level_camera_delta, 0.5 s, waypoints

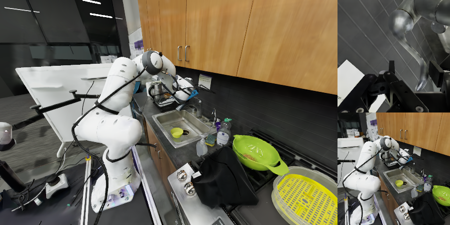R 228 397 1066, 57 60 56, -80 56 21, 55. Camera 760, -2 47 88, 100 4 0

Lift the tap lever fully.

R534488497489490490499
